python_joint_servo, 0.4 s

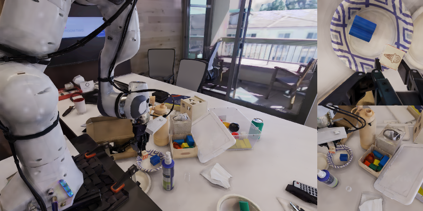R joints 6 30 -5 -153 -26 178 -82, 349 31 86, -7 -6 -100, -95 -31 9, 32. Camera -17 -483 632, 62 65 -43, 71 -70 -3
arm.servo_j([0.097, 0.530, -0.079, -2.667, -0.449, 3.111, -1.424])
arm.gripper.move(0.032)

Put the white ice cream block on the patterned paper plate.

arm.servo_j([0.128, 0.545, -0.110, -2.649, -0.450, 3.123, -1.418])
arm.gripper.move(0.020)
